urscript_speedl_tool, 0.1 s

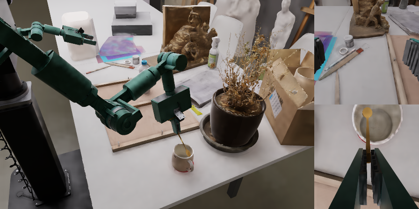R 83 657 698, 19 97 -15, -81 7 -58, 6. L -384 548 1355, 84 40 37, 40 1 -92, 80. Camera 806, 0 60 80, 100 -1 0

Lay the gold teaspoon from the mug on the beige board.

speedl(in_tool([-0.002, -0.007, -0.052, 0.17, 0.05, -0.39]), a=5) # right
rq_move(255) # right
speedl(in_tool([0.000, 0.000, 0.000, 0.00, 0.00, 0.00]), a=5) # left
rq_move(0) # left
